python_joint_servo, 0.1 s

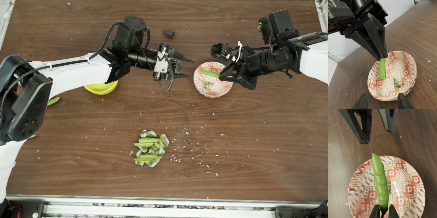R joints 19 111 76 -32 -34 -49, 380 -174 89, 12 62 -77, 97 -25 -5, 9. L joints -37 142 99 17 56 56, 396 -71 99, -10 -96 -25, -81 22 -54, 35. Camera 31 -19 726, 36 2 -93, 3 -100 -1
right.servo_j([0.329, 1.939, 1.328, -0.564, -0.589, -0.853])
right.gripper.move(0.009)
left.servo_j([-0.646, 2.470, 1.721, 0.291, 0.981, 0.986])
left.gripper.move(0.035)

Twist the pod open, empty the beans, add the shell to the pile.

right.gripper.move(0.006)
left.servo_j([-0.647, 2.467, 1.722, 0.299, 0.978, 0.985])
left.gripper.move(0.036)
